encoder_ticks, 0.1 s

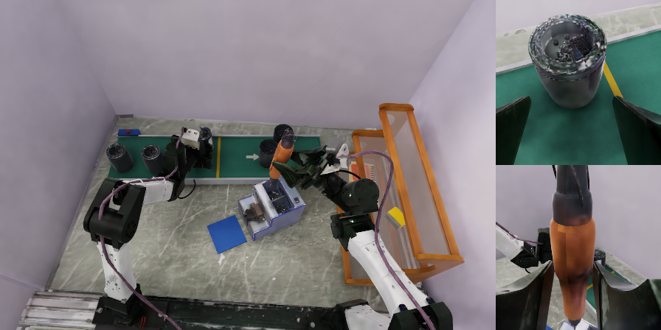R joints 16 69 47 45 -40 15, 329 -95 370, 51 81 30, 85 -53 -2, 38. L joints -14 115 61 40 -1 2, 537 178 90, 94 -22 -26, -23 -97 0, 89. Camera -101 -22 985, 54 2 -84, 6 -100 2
2229,2832,2578,2560,1592,2223,38,1893,3359,2740,2499,2042,2066,89

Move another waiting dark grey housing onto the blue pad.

2229,2832,2578,2560,1592,2223,20,1895,3402,2795,2479,2049,2067,89
